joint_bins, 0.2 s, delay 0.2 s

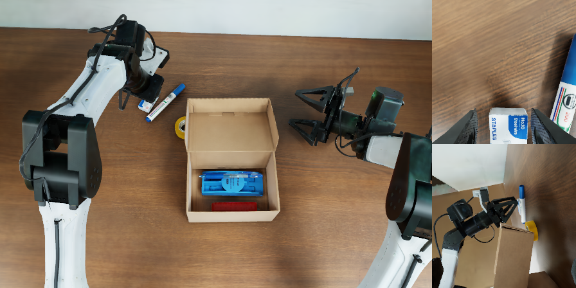R joints -13 129 67 26 -77 65, 473 -187 90, 40 91 -14, -21 -5 -98, 98. L joints -6 140 117 -46 5 17, 549 174 28, 32 -13 -94, -40 -91 -1, 39. Camera 58 6 811, 40 -1 -91, 3 -100 2

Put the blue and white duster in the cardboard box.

128 128 128 128 128 128 255 128 128 127 129 128 128 105
